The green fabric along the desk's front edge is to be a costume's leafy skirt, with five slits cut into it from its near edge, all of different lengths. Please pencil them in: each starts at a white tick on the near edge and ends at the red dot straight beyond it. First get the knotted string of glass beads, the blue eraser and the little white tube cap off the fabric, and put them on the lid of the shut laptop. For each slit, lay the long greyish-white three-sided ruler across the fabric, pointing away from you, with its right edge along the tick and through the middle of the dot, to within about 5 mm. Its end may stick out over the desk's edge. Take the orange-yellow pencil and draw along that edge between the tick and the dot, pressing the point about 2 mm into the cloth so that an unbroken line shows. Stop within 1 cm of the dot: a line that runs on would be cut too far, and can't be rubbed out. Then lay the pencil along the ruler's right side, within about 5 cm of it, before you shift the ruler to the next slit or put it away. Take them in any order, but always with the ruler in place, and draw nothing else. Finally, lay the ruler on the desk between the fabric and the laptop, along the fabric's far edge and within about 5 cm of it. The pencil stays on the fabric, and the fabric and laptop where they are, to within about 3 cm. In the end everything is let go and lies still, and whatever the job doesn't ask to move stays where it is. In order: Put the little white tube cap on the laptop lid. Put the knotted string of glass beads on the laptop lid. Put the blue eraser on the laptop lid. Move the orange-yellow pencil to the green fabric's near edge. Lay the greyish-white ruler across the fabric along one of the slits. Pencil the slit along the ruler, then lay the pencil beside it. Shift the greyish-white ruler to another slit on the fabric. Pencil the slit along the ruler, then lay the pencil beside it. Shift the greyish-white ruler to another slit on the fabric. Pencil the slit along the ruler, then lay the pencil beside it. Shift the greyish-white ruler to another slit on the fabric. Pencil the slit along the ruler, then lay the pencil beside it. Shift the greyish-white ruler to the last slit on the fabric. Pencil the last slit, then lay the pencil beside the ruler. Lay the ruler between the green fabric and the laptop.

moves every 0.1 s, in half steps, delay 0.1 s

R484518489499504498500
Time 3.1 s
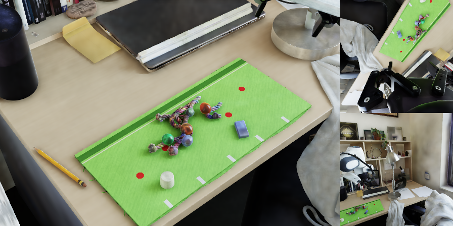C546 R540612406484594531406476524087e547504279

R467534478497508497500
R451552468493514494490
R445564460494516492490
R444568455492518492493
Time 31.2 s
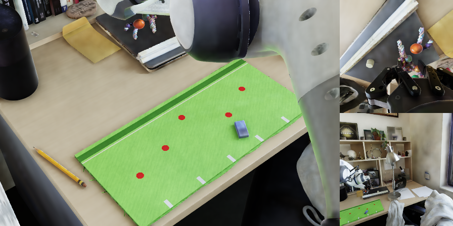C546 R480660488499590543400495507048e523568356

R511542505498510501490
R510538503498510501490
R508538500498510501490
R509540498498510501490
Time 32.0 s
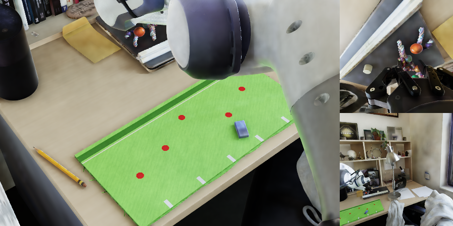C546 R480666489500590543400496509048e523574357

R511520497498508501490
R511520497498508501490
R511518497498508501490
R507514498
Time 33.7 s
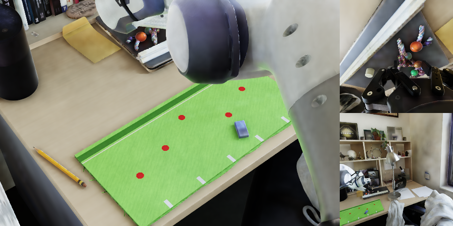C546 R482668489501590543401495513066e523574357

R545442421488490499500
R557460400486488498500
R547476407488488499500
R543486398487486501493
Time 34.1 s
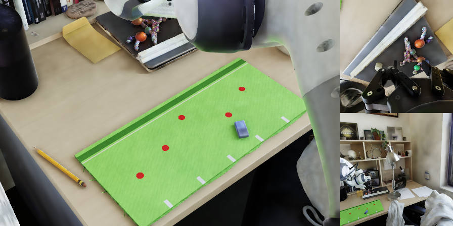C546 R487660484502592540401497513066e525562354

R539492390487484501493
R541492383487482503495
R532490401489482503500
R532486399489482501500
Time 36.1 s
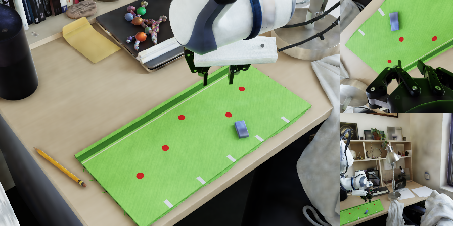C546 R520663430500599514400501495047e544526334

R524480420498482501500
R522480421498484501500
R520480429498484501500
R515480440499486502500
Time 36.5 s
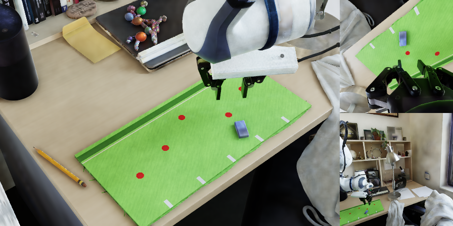C546 R525663420500600509400501491047e547522330

R510480449499486502495
R506482456501486502495
R504482464501486502500
R501482467501488502500
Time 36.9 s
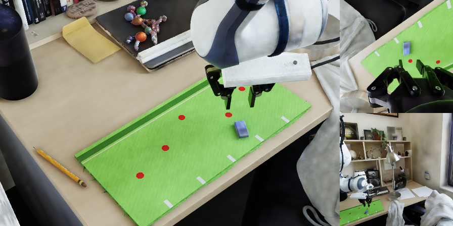C546 R529663414500600507401501489041e548519327

R500482469502488501500
R500482471502488501500
R500482471502488501500
R501482475504488501500
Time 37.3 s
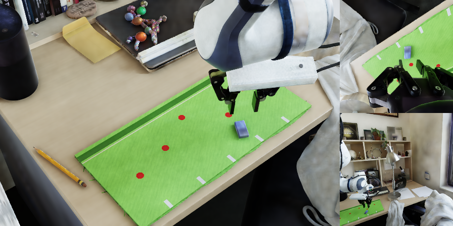C546 R530663411500600506401501488041e548518325

R497482481504488501500
R494482484504490501500
R491482487504490501500
R491482489505490504500
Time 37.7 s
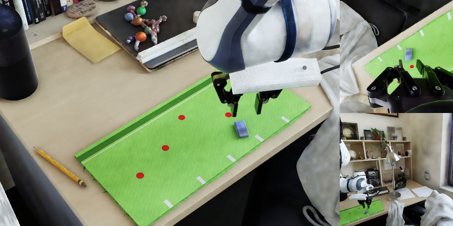C546 R531663409500600505401501487041e549518324

R493484490505490504500
R494484492504492501500
R498490493502494501500
R499494498
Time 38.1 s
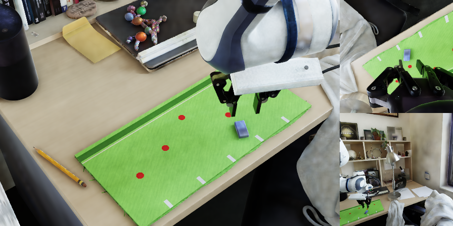C546 R530661408499600507401500483041e549517323

hold
hold
R499504504
R499504504
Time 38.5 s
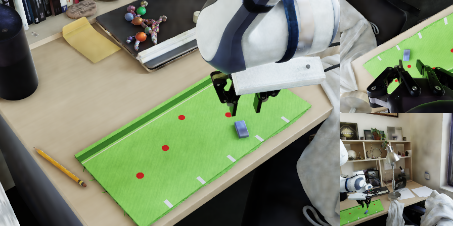C546 R530661408499600507402500482041e549516322

R497504503
R497504503
R497504503
R499504504
R499504504
R499504504
R499504504
R499502504
R499502504
R499500504
R499500504
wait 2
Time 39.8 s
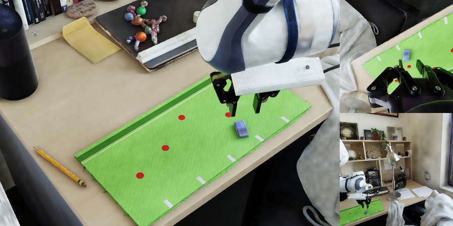C546 R530661408499600507402500483041e549516322

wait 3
R501520498
R501536496500502500500
R501546496
R503542497
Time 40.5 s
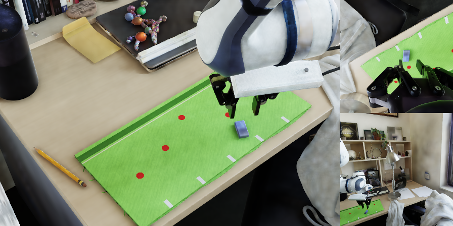C546 R529663408498600506401499483041e549517324

R504538499
R504530501
R503524503
R503522505
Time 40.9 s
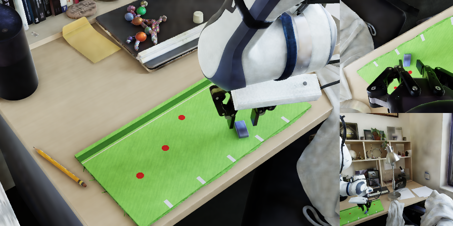C546 R529669407497600506402498483041e550520327

R503520505504504495500
R503520503504504495500
R503522503
R503516503
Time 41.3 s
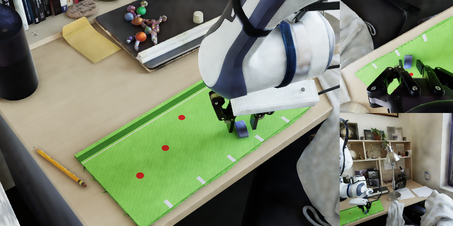C546 R529672407498600507401499483041e549521330

R503510503
R503504503
R503500503
hold
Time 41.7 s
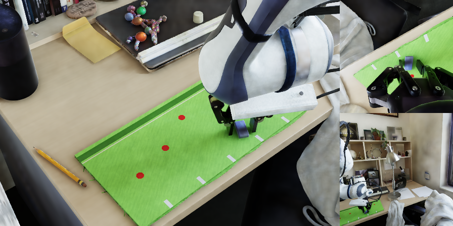C546 R529674407498600507401499483041e549522331

hold
hold
hold
hold
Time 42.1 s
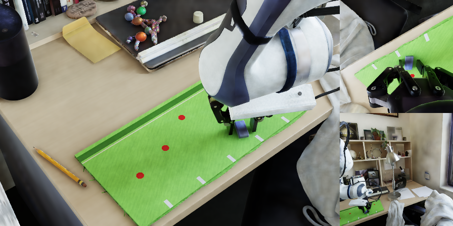C546 R530674408499600508401501484041e548522331

R501500498500500500460
R501500498500500500460
R501500498500500500462
R501500498499500502472
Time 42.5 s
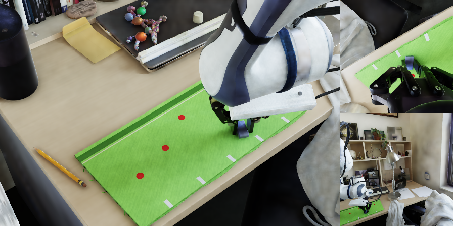C546 R530674408499600508401501484024e548522331

R501500498499500502481
R501498498499500502481
R500464500500500500481
R499430502
R487404532501500502490
R478390558501500502490
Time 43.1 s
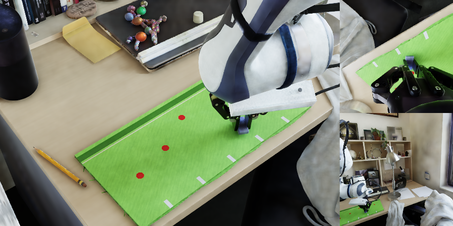C546 R529670409499600509401501485019e548521329

R471414575503498503490
R467448582503496503490
R464480584503496503490
R473500561
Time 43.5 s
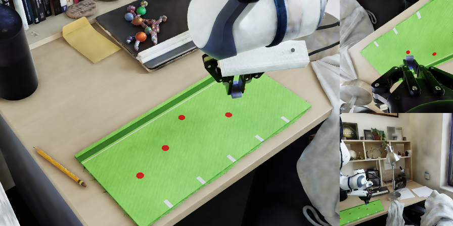C546 R525657422499599514401501485019e547519327

R469510566499498502490
R467512574499500502490
R463508587501500502490
R472508569
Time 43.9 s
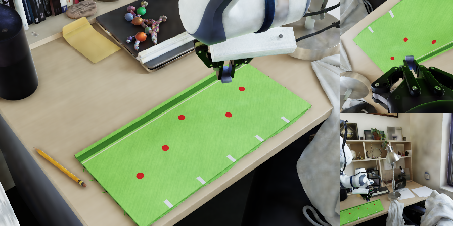C546 R521657431497599517401500485019e547522331

R473508574500502500490
R472508579500502500490
R469506591502502501490
R474506572
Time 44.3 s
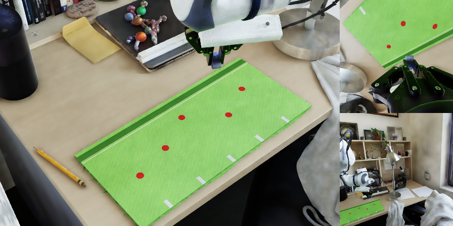C546 R517657441496598519401499485019e545527336

R473510574502502501490
R474510580
R469508591502502499490
R476508572
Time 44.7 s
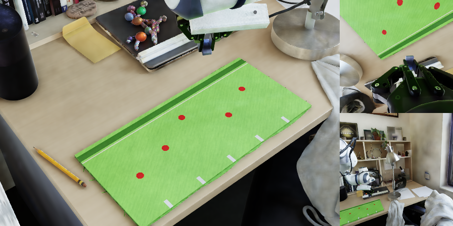C546 R513657452495597522401498485019e544533342

R475510576502502499490
R473510582502502501490
R470508593504502499490
R477508575
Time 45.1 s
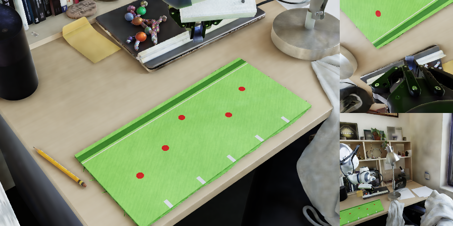C546 R509656463494597525401498485019e541540347

R475510576502502499490
R473510582502502501490
R470508593504502501490
R479510577
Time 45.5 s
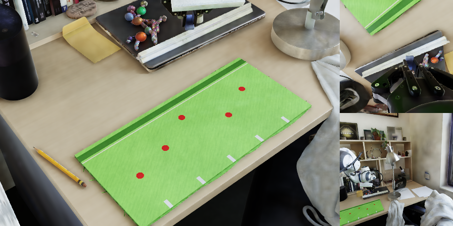C546 R505656474494596528401498486019e539548351

R480526573
R482538566500502500490
R482544564502502501490
R485540554
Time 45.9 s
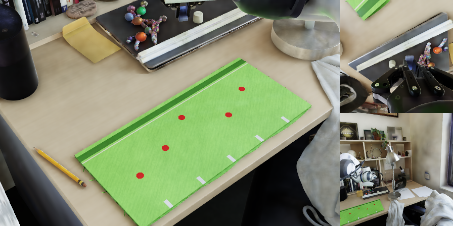C546 R501658483494595530401498486019e536559356

R490542537
R496540524
R500536515
R504532509
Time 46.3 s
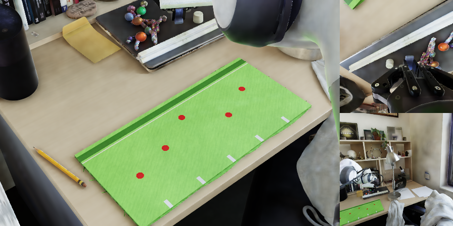C546 R499664488493595532401497487019e534568358

R505526505
R503524503
R504524501
R504524501
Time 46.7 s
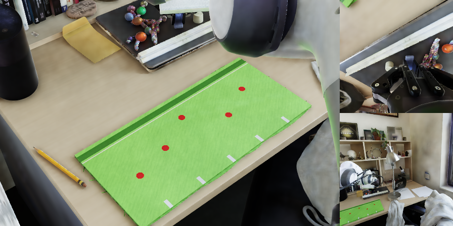C546 R499667489493595532401497487019e534572359

R504520501
R504514501
R506510502
R506508502
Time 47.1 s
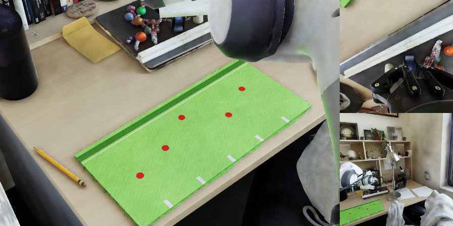C546 R499669489493595531401497487019e534574359

R506506502
R504506501
R502506499
R501504498
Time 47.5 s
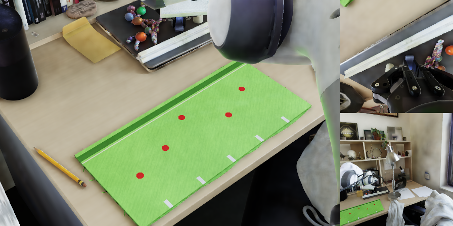C546 R500669489494595531401498487019e534574359

hold
hold
hold
hold
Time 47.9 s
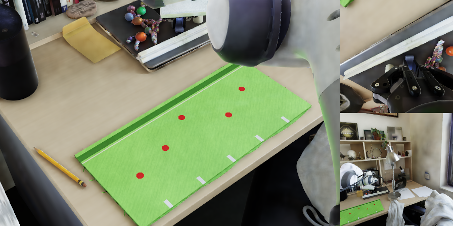C546 R500670489494595530401498487019e533575359

hold
hold
R501502498500500500515
R501502498500500500515
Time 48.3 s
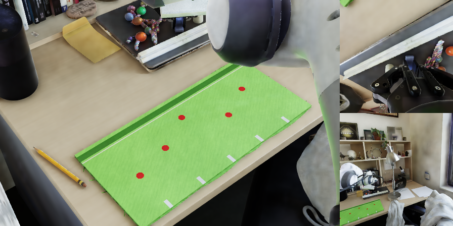C546 R500670489494595530401498487019e533575359

R501502498500500500515
R500500500500500500506
R496464491501498498500
R491430481499496498500
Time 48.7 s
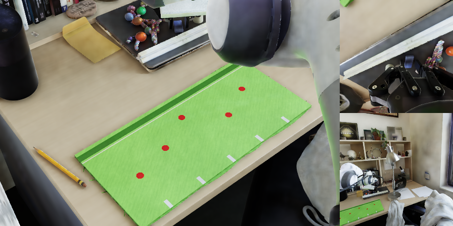C546 R500670489494595530401498487034e533574359

R477426454497490497500
R469434423493486496500
R462452398489484495500
R472470407491486495500
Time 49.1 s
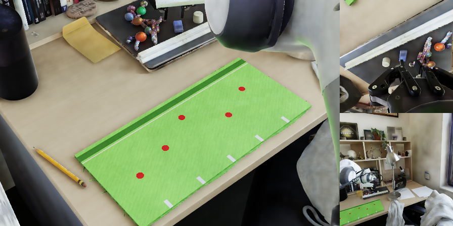C546 R496662487493595530402499483034e533568358

R471482403491486495500
R468490398493484496500
R463494392495480496500
R470492407497484497500
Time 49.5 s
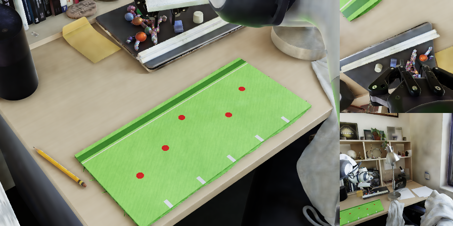C546 R490660476493597525403500476034e532557354

R469488404497482495500
R467486402497482495500
R461486394495480495500
R469486410497482495500
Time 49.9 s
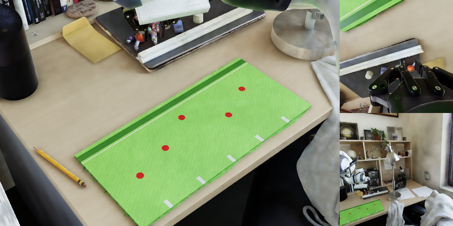C546 R485661465493597521405500469034e531550351

R467484408499482496500
R466484405499480496500
R462486398497478495500
R468486412499482496500
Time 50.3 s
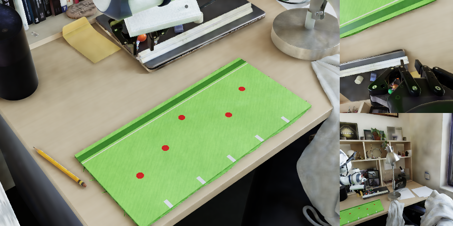C546 R479661453493598517408500462034e530544347

R468484412499482496495
R467486410499480496495
R461486402499478496500
R467486416501482496500
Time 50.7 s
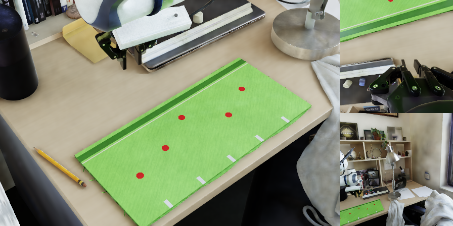C546 R473662441493599513411500454029e528539344

R466484414501482496500
R464484411502480494500
R460484404500478494500
R469484419501480496500
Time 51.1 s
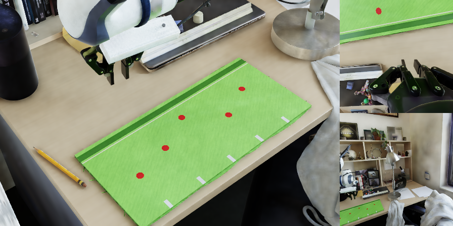C546 R468662431494599510415500448029e527536341

R469484417501480496500
R470484413501480496500
R464486405499478496500
R469484419501482496500
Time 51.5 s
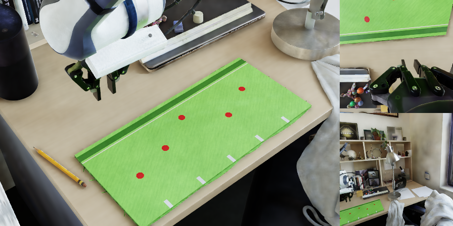C546 R462662420495600507419500441029e525533337

R469484419501480496500
R468484414499480496500
R464486407499478496500
R472484420499482496500
